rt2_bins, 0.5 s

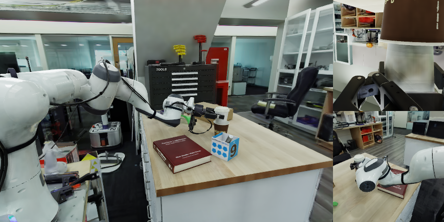R 851 225 148, 78 -61 -15, 62 79 -2, 69. Camera 238 -474 439, 35 89 -28, 93 -37 -2

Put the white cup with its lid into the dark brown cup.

0 128 127 117 128 128 128 56
